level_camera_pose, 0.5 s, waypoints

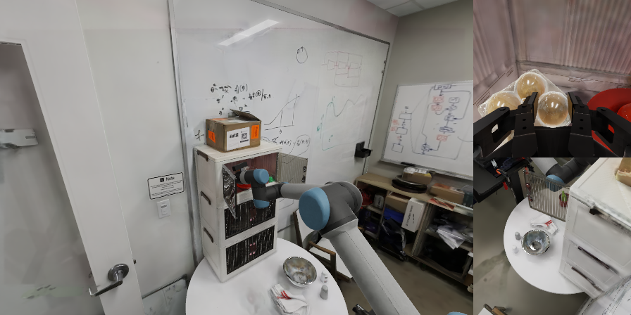R -58 471 1053, -63 35 70, 73 -6 68, 36. Camera 1107, 0 31 95, 100 1 0
R485618513437535570573494568036

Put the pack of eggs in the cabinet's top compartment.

R484620514440544567572494569000
